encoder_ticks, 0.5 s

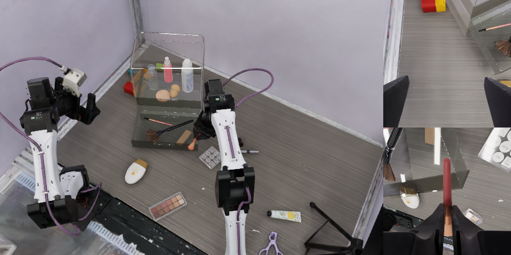R joints 38 128 130 -74 -10 36, 342 29 159, 14 34 -93, 9 -94 -33, 8. L joints 42 41 63 -59 36 25, 194 365 275, 87 1 -50, 0 -100 -1, 89. Camera -231 -288 1215, 47 28 -84, 51 -86 0
2478,3501,3526,1211,1936,2461,8,2530,2517,2761,1377,2452,2333,89

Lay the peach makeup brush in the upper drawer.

2524,3529,3540,1319,1991,2803,0,2530,2517,2761,1377,2452,2333,89
